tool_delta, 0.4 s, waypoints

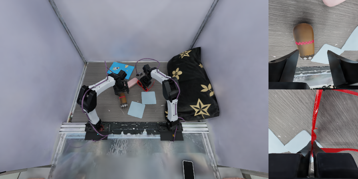R 94 906 542, -33 94 4, 65 20 73, 4. L -109 864 461, 12 98 17, 96 -15 22, 77. Camera 954, -1 87 50, 100 1 0

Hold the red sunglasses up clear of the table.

R548408420537562510496 L550579393442549500491
